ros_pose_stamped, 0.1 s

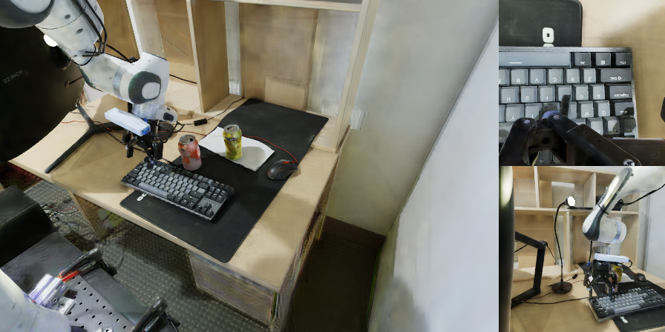R 461 245 60, -38 10 -92, -6 99 13, 88. Camera 83 -451 629, 64 44 -64, 56 -83 -1
pose: {position: {x: 0.4613, y: 0.2451, z: 0.0603}, orientation: {x: 0.042, y: -0.978, z: -0.060, w: 0.193}}
gripper: {position: 0.0884}

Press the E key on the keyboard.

pose: {position: {x: 0.4638, y: 0.2494, z: 0.0511}, orientation: {x: 0.041, y: -0.979, z: -0.062, w: 0.192}}
